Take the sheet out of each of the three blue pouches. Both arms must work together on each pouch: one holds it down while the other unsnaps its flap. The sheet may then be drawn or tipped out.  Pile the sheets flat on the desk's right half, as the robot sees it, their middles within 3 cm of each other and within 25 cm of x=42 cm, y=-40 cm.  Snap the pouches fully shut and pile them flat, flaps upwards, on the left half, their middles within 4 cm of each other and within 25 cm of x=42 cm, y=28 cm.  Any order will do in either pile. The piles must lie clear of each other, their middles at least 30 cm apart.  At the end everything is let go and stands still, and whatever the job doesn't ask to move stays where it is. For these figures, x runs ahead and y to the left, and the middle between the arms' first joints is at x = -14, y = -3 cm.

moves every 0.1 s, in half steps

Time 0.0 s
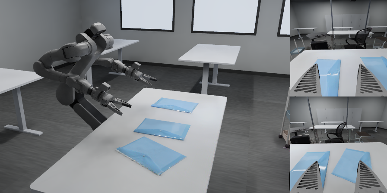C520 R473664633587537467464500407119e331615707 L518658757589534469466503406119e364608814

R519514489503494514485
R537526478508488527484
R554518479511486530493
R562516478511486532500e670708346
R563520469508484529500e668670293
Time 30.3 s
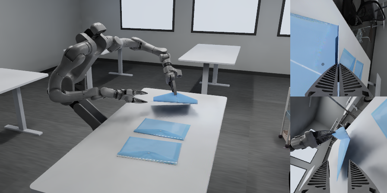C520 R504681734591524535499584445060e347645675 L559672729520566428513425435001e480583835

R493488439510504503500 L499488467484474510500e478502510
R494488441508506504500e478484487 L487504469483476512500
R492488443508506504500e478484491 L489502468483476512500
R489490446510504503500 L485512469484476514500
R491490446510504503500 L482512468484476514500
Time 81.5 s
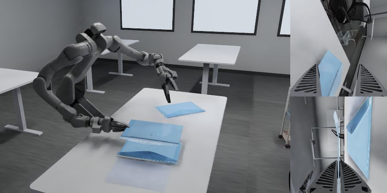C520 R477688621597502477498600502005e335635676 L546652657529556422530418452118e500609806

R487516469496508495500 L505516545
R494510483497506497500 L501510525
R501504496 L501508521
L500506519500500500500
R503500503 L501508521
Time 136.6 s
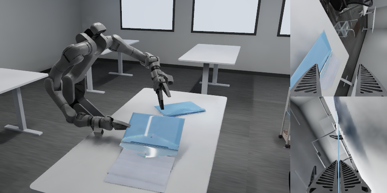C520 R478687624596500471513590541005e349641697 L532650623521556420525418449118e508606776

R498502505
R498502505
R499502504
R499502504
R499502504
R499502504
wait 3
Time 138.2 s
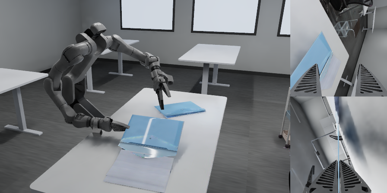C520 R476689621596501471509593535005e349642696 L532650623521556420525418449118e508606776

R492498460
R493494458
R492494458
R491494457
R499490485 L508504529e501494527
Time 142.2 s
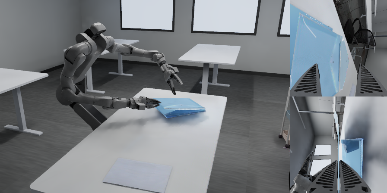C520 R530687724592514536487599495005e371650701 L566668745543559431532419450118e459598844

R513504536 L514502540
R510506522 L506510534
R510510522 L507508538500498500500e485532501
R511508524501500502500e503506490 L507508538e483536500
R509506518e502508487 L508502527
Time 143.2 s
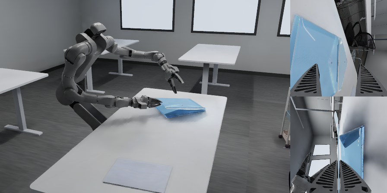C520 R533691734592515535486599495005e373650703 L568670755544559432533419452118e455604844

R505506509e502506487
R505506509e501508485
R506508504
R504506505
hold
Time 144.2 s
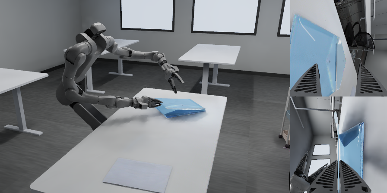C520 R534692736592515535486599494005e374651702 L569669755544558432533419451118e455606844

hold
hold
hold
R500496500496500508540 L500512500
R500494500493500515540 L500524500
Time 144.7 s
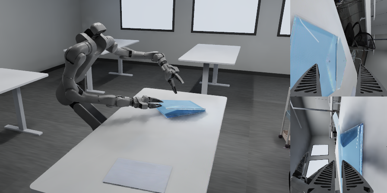C520 R534692735592519535482598493030e374651702 L569671756544559432533419451118e455606844

R499484503493500517540 L499528498
R499486503495500517540 L501526497
R499486504495498515540e501502497 L501526497
R499488504495498515540e504504494 L499524498
R502486495493500515538 L499524498
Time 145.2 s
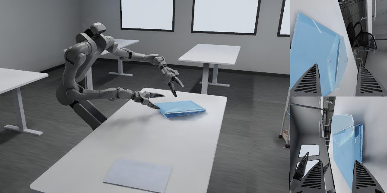C520 R534691736587536534467593487104e375650703 L569678756544559432533419451118e456608843

R503484497493500515524 L499526498
R503476478496488508509 L499526498
R501474451499478503500e537538432 L499524498
R504480435496476499500e544542416 L501524497
R509482437493478498500 L501524497
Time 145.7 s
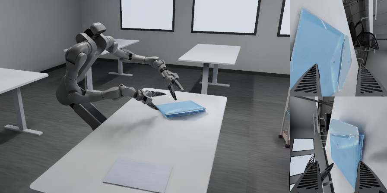C520 R534686726579542544463591482119e383655694 L569685756544559432533419451118e457611842

R520488442495486498500 L501524497
R529496443496494499500 L499524498
R531502444 L499524498
R534500446 L499524496
R535502443 L499514496
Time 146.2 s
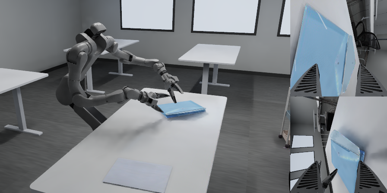C520 R541685712578542547464591479119e395659683 L569691756544559432533419451118e458613841

R535504443 L501506497
R537504444 L499506498
R538502446 L499506498
R547502453 L499506496
R554502462 L499504498
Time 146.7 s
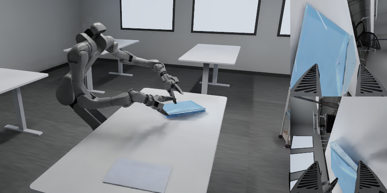C520 R552686699577543547463590478119e406659675 L569692756544559432533419451118e458614840

R560502478 L499504498
R565502492 L499506498e495510498
R566504502 L499506496
R568510501 L499506498
R569506509 L498506501
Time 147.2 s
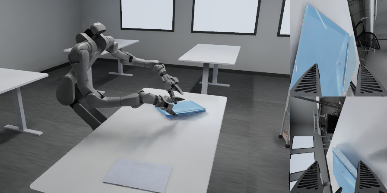C520 R567687700577542548464591479119e421655672 L569693755544558432532419452118e458616840

R571502515 L498506501
R561490529 L497506499
R551482541 L496506499
R539476550 L496506499
R530474553 L497504499
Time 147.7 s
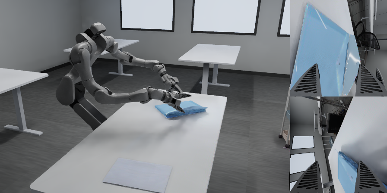C520 R580683710577542548464591479119e431650677 L569693755545558432532419452118e458616840

R516472556 L498504501
R504472558 L498504501
R498478560 L497504499
R493490564 L498504501
R491510563 L498504501
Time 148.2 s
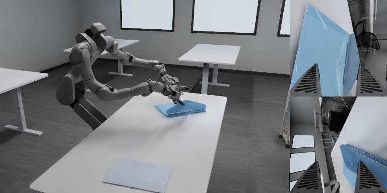C520 R581676727577541548464591479119e431648685 L569693755544558432532419452118e458616840

R492522560e486504514 L498504501
R495522534e490506497 L498504501
R500528517 L498504501
R503526527 L498504501
R500528530 L498504501
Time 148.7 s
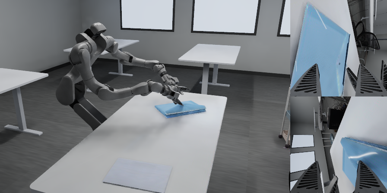C520 R580681738577542548464591479119e430649688 L569693755544558432532419452118e458616840

R503520514e501502491 L498504501
R504522505e503504484 L498504501
R507522495 L498504501
R504522501 L498504501
R503518503 L498504501
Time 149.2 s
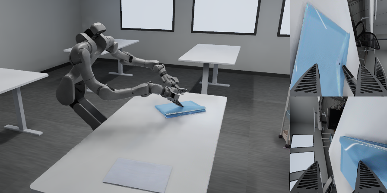C520 R580686740578542547464591479119e430649687 L569693755544558432532419452118e458616840

R503516501 L498504501
R502510499e503502486 L498504501
R502510499e502504482 L498504501
R503514490 L498504501
R502516493 L498504501
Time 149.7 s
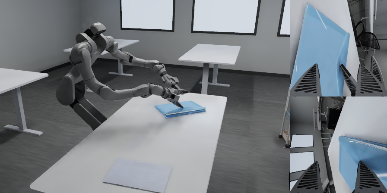C520 R581688741578542547464591478119e431649685 L569693755544558432532419452118e458616840

R501512496 L498504501
R499506496 L498504501
R499506498 L498504501
R499506498 L498504501
R499504498 L498504501
R499504496 L498504501
R499504498 L498504501
R499504498 L498504501
R499504498 L498504501
R499504498 L498504501
L498504501
L498504501
L498504501
L498504501
L498504501
L498504501
L498504501
R499476496 L498484501
R496452495 L498464501
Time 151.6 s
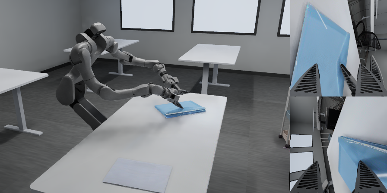C520 R581687740577543546463590477119e431649684 L569692756544559432532419451118e457615840

R491436486 L497450503
R481442477 L496448508
R474450469 L491454512
R471454466 L488454515
R470456464 L486456515
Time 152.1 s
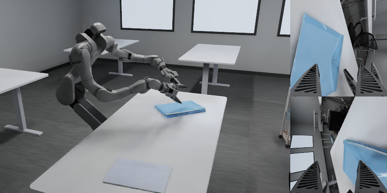C520 R576674732578543546463590477119e427652681 L567679759545559432532419451118e454610843

R470456464 L484458514
R470456464 L483458512
R470454464 L481458511
R470454464 L481458511
R471456466 L481458511
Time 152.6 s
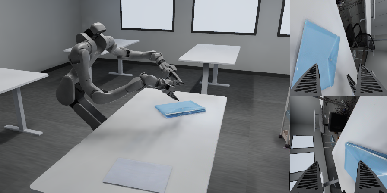C520 R569664721578543546463590478119e423654677 L565669764545559433533419451118e449606846

R481472481 L487474505
R492488496e495504485 L492492496
R497494503e498502488 L497494492
R501490502 L497492492
R501486504 L498492494
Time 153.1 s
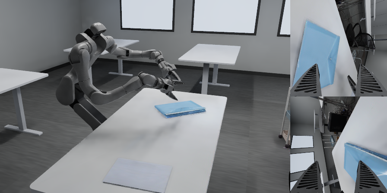C520 R567663719577544546463590477119e422655674 L563667764544559433533419451118e448605847

R502488506 L498492494
R501490504 L499494496
R501494502 L499496498
R501496502
hold
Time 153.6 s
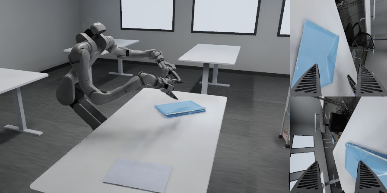C520 R567662720578543546464590478119e422655674 L563666764544559432533419451118e448605847

hold
hold
hold
hold
hold
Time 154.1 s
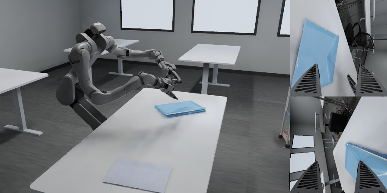C520 R567662720578543546464590478119e422655674 L563666764544558432533419451118e448605847

hold
hold
hold
hold
hold
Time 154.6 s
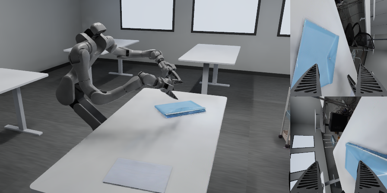C520 R567662720578543547464590478119e422655674 L563666764544558432532419451118e448605847

done
